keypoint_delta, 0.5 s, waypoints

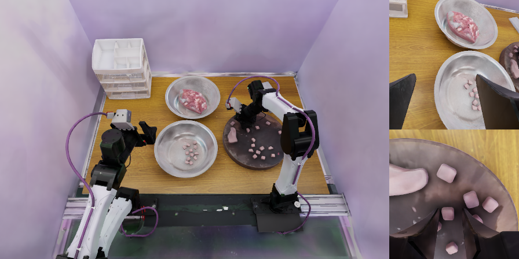R 242 910 554, -41 91 9, 23 1 97, 32. L -195 717 417, 24 25 94, 94 -30 -16, 86. Camera 965, 0 87 50, 100 0 0

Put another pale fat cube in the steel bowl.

R500497500507500528493500467 L500500500500500500500500500
